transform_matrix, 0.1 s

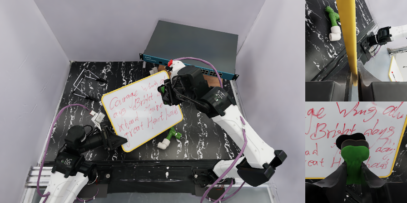R 267 -55 343, 59 53 -61, 56 -81 -17, 22. L 125 127 213, 45 -86 -22, -45 -43 78, 4. Camera -119 4 953, 50 0 -86, 0 -100 1
right matrix: 0.582 0.559 0.590 0.267 0.238 -0.811 0.534 -0.055 0.778 -0.170 -0.605 0.343; gripper: 0.022
left matrix: 0.770 -0.447 0.455 0.125 0.257 -0.435 -0.863 0.127 0.584 0.782 -0.220 0.213; gripper: 0.004

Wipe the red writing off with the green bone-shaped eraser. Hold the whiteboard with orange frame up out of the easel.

right matrix: 0.581 0.557 0.593 0.268 0.235 -0.813 0.533 -0.062 0.779 -0.170 -0.604 0.328; gripper: 0.000
left matrix: 0.768 -0.451 0.455 0.124 0.257 -0.433 -0.864 0.126 0.587 0.780 -0.216 0.214; gripper: 0.000
